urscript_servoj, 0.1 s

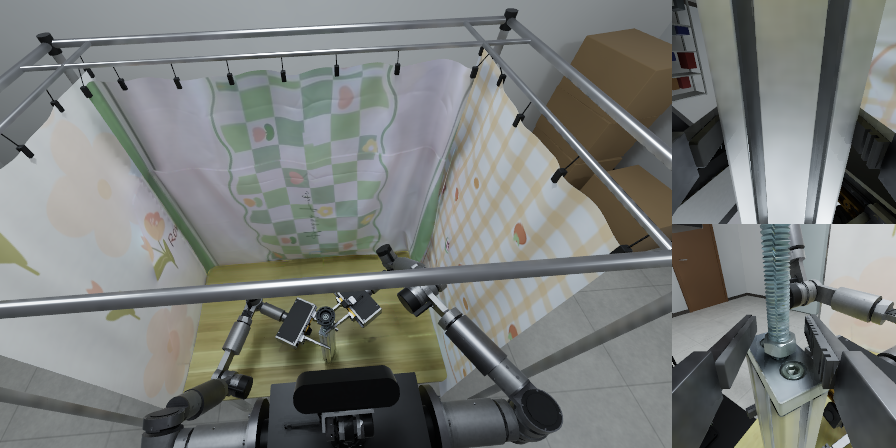R joints -5 118 -104 -42 90 -96 43, 303 41 331, -54 83 -11, 84 54 0, 33. L joints -112 -96 107 -64 -89 100 -87, 300 25 221, -47 -88 -1, 88 -47 -1, 61. Camera -45 10 1294, 62 -3 -79, -8 -100 -2
servoj([-0.0940, 2.0672, -1.8112, -0.7292, 1.5772, -1.6699, 0.7526]) # right
rq_move(162) # right
servoj([-1.9496, -1.6765, 1.8618, -1.1207, -1.5617, 1.7493, -1.5227]) # left
rq_move(87) # left

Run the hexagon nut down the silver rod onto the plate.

servoj([-0.0535, 2.0691, -1.7910, -0.8419, 1.6132, -1.6338, 0.6837]) # right
rq_move(223) # right
servoj([-1.8804, -1.6688, 1.8422, -1.2194, -1.5576, 1.7110, -1.5554]) # left
rq_move(200) # left
